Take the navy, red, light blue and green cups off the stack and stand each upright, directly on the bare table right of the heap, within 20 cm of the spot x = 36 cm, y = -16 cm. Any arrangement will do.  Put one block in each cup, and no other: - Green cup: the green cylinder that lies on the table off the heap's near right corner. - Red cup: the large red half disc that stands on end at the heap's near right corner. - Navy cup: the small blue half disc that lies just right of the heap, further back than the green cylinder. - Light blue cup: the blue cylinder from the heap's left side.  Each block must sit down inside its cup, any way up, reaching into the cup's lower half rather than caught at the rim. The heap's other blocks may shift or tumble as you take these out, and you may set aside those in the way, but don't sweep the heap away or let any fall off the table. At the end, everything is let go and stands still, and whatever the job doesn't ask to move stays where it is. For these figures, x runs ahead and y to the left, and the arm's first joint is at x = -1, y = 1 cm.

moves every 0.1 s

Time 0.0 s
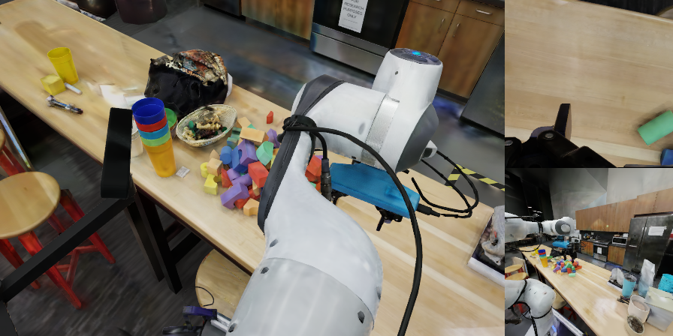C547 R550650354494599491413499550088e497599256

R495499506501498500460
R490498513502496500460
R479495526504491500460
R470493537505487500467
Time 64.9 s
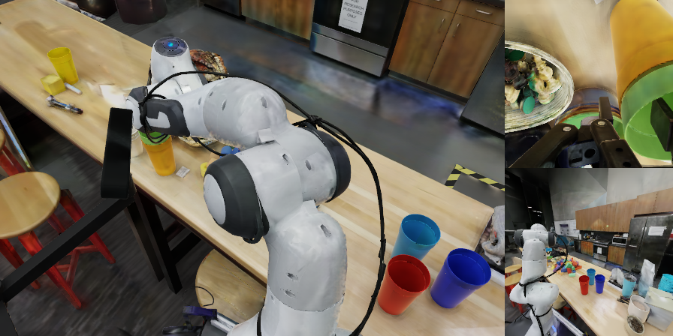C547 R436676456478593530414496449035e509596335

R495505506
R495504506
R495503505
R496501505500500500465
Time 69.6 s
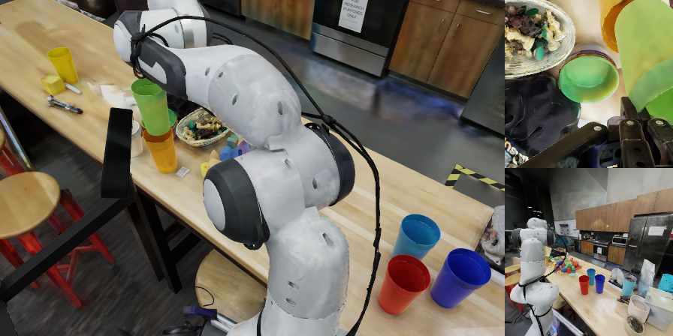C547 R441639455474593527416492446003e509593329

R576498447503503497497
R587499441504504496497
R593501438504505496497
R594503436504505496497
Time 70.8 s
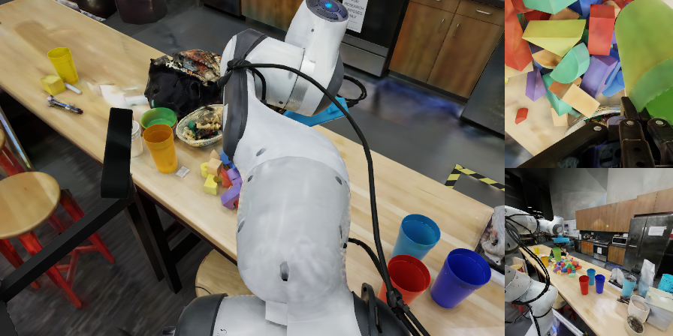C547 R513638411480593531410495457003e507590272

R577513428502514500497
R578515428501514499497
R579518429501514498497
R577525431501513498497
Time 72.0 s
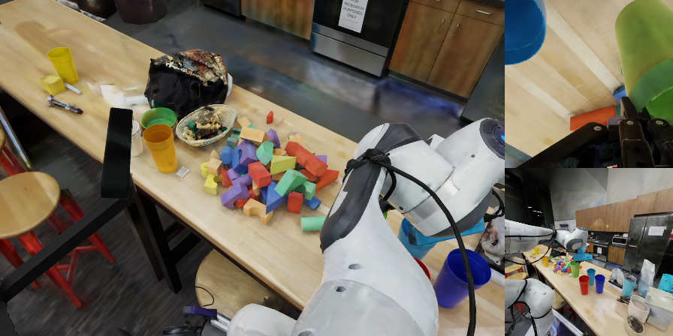C547 R570663369486592535403494476003e501599254

R511553488
R507551492
R505548493
R504538493
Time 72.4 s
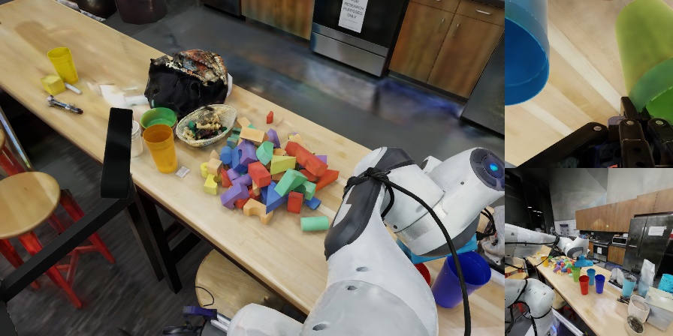C547 R571675368486592536403495476003e502598255

R504531494
R504524494
R503522494
R503521494
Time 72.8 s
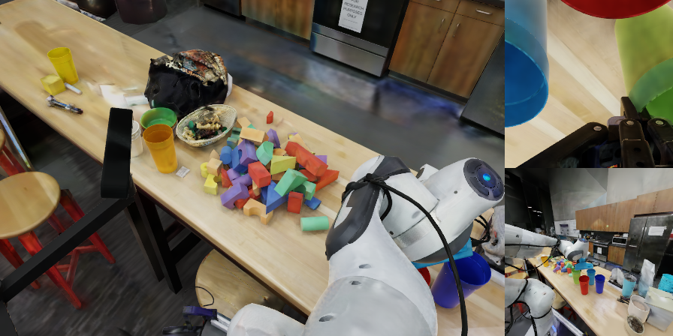C547 R572680368486593535403495476003e502597256

R502522494
R502519494
R502515495
R502512495
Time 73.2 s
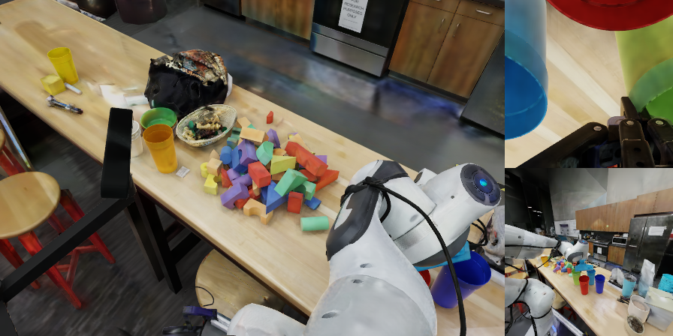C547 R572682368487593535403495476003e503597256

R502510495
R502510495
R502510495
R501509496500500499525
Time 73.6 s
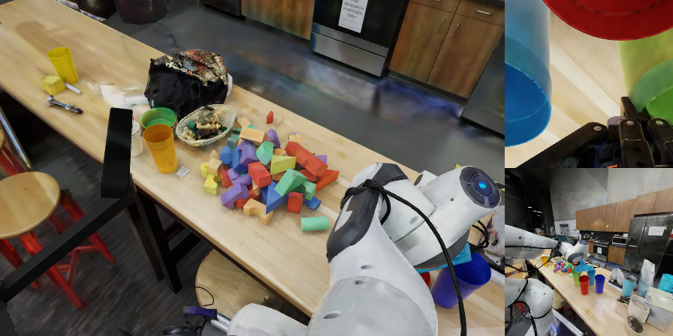C547 R573684367488593535403496477003e503597256

R499506498501500500525
R498502500501500500525
R497499501501500500511
R497498501
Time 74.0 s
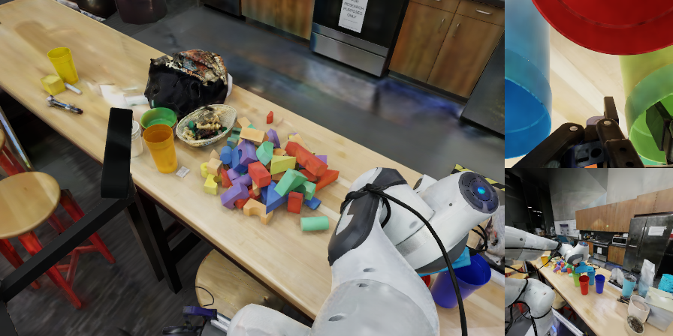C547 R573685367488593535403496477028e503597256

R498498500
R498498500
R499498500
R498498500
R498498499
R498499499
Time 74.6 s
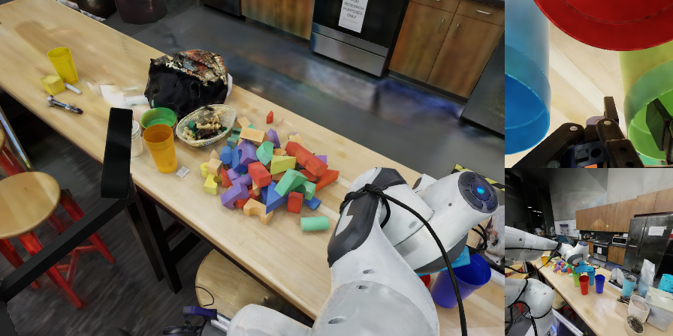C547 R572685367488593536403496476028e503598255

hold
hold
hold
hold
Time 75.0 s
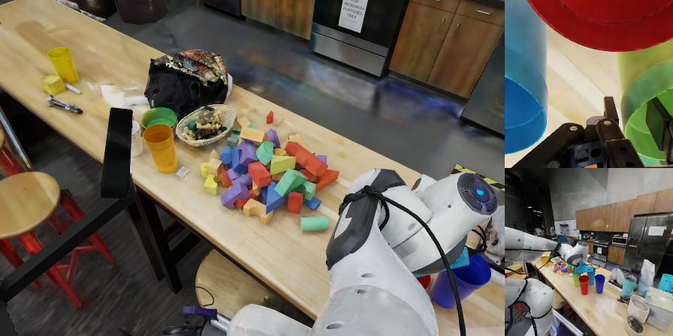C547 R572685367488592536403496477028e503598254

hold
hold
R501491500
R501482500
R500466501
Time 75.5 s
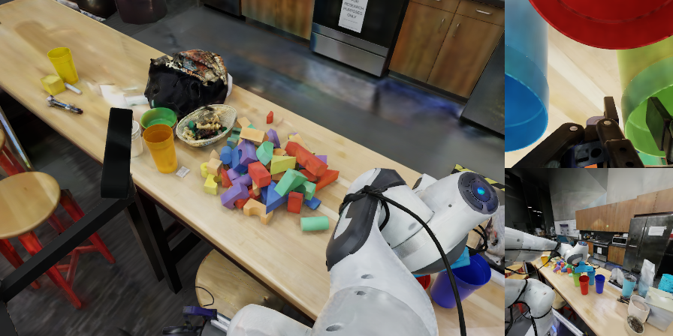C547 R572683367488592536403496477028e503599254

R500453501
R495451505499499500527
R491454509499499499527
R479469519498499500525
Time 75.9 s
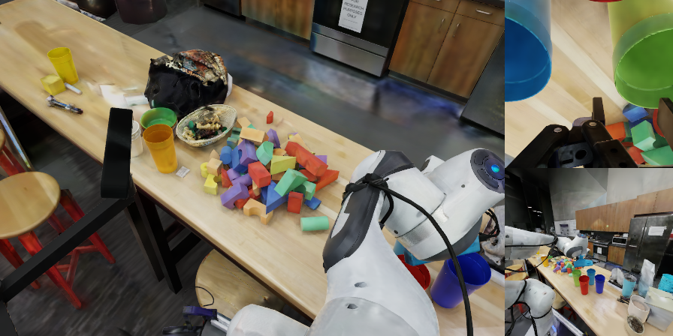C547 R571670368488592537403497478050e501600251

R470481527498499500510
R457493539
R447499549
R445502553
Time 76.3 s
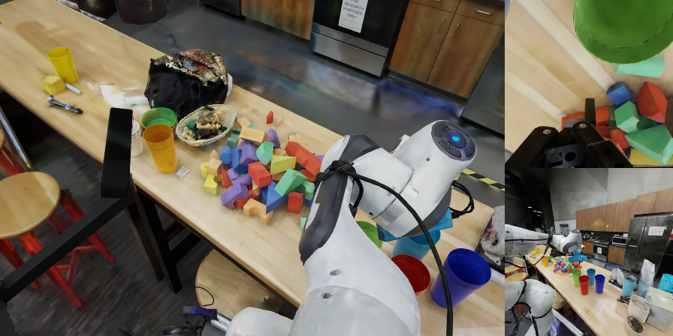C547 R559667377490593536403498477055e503600251

R446507554
R454511549
R461514545
R471515538499500503500
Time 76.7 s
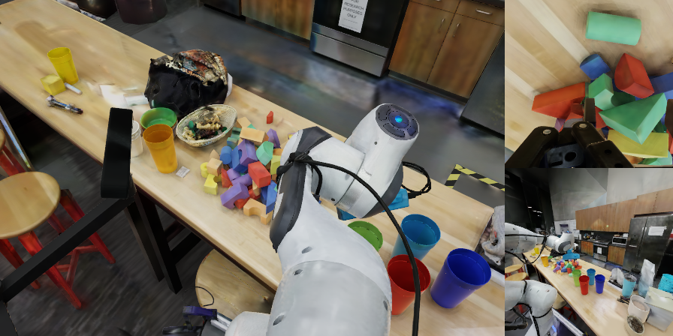C547 R544668389491593536403499477055e505598254

R477515532499500503500
R481514527496504503500
R483512525494508503500
R481513528491515502500
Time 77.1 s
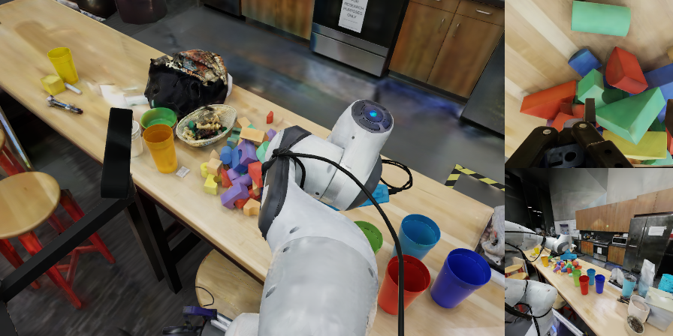C547 R538671394492594534402498483055e505595259

R479514531489520501500
R481517533487522500500
R484520533485522500500
R489521530485519500500
